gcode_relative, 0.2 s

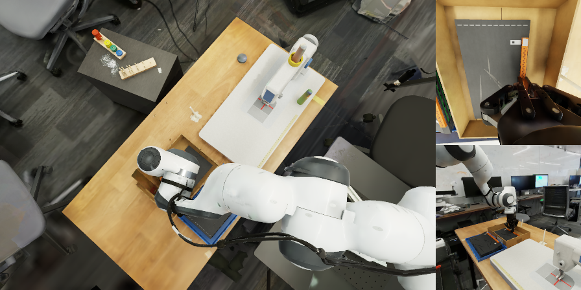R 664 289 27, 3 1 -100, 100 1 3, 12. Camera 454 226 1007, 12 -14 -98, -76 -65 0

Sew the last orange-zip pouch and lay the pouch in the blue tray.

G91 G1 X-14.4 Y0.6 Z39.4 A0.0 B0.0 C0.0 S0.0
